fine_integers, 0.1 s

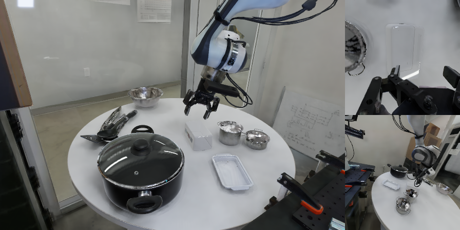R 626 19 109, 10 30 -95, 30 90 32, 81. Camera 33 541 504, 74 -51 -44, -56 -83 2
62611,1867,10880,4898,30135,4907,8115

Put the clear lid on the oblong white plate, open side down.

62166,1047,10646,4962,30116,4811,8180
